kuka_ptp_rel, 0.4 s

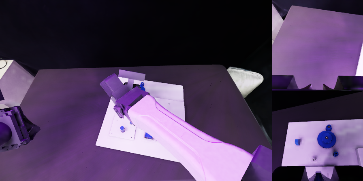R joints 36 124 99 -35 30 45, 446 4 72, 66 -15 -74, -27 -96 -5, 10. L joints 13 74 65 -40 3 3, 318 313 181, 65 9 -75, 14 -99 0, 24. Camera 210 -1 554, 52 -5 -85, -9 -100 0

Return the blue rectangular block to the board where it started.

R: PTP_REL {A1 -6.33, A2 -5.40, A3 -7.72, A4 5.90, A5 -3.88, A6 -8.12}
R: GRIP(0.0)
L: GRIP(24.5)
